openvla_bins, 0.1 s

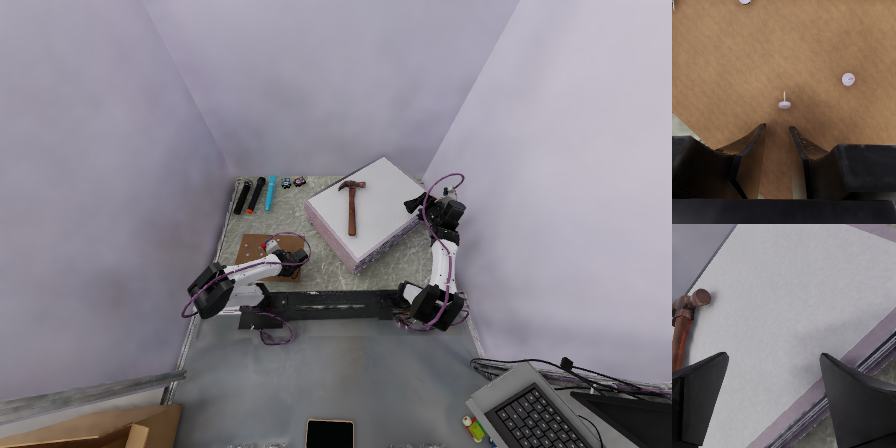R 338 -76 896, -18 -64 75, 84 29 46, 87. L -262 198 975, -49 -4 87, 74 -55 39, 22. Camera 977, 3 -51 -86

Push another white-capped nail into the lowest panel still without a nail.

128 128 128 128 128 128 255 128 128 128 127 128 129 62
